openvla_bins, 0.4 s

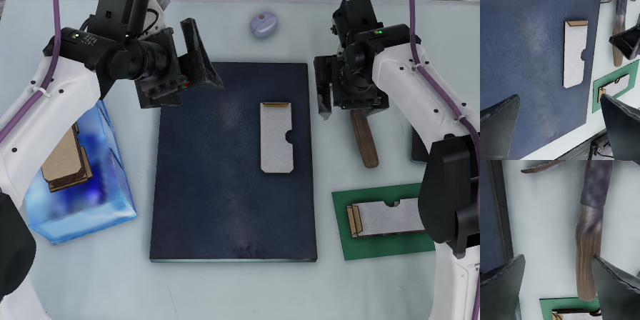R 198 -93 930, 0 11 99, 100 -6 0, 70. L -74 -118 814, 52 -7 85, 82 -24 -52, 84. Camera 880, 0 -39 -92

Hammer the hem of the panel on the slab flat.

143 129 132 129 126 126 209 128 128 128 128 128 128 250
